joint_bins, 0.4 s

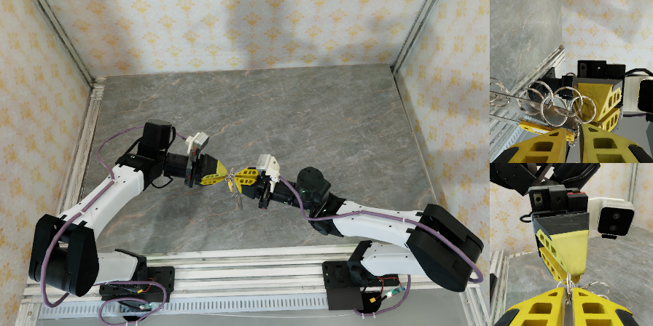R joints 50 69 23 45 -20 4, 197 16 226, 35 94 -2, 93 -35 -8, 3. L joints -17 76 48 -19 71 -46, 216 59 220, -11 -96 -24, 0 -24 97, 8. Camera -170 -3 975, 48 0 -88, -3 -100 -2

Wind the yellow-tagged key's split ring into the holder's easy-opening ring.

128 127 128 127 128 128 0 128 128 128 128 128 128 22
